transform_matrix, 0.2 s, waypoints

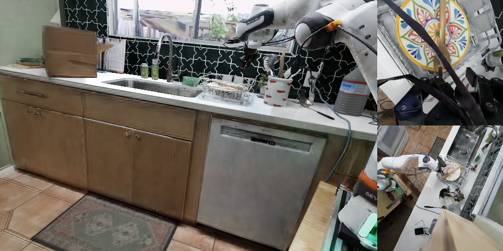R 463 691 209, 40 27 -87, 91 -17 37, 52. Camera -715 113 286, 73 59 -35, 66 -75 10
matrix: 0.046 0.914 0.404 0.463 0.947 -0.168 0.274 0.691 0.318 0.370 -0.873 0.209; gripper: 0.052

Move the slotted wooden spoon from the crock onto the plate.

matrix: 0.055 0.927 0.371 0.443 0.951 -0.162 0.262 0.670 0.303 0.339 -0.891 0.229; gripper: 0.053
